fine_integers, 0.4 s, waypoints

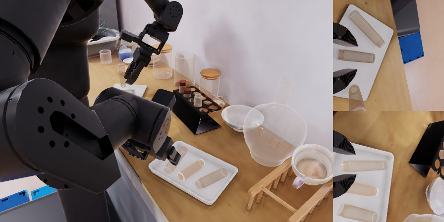R 204 -206 63, 49 30 -82, 52 -85 0, 39. L 289 287 87, -51 19 -84, 27 96 5, 45. Camera -85 -708 580, 42 74 -53, 87 -49 0
20363,-20650,6261,-27467,-7674,-8606,3935,28910,28727,8750,-3292,-25579,-1728,4536

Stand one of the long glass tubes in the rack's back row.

20363,-20655,6254,-27464,-7678,-8598,3850,29748,28372,7052,-4597,-24973,-1444,4434
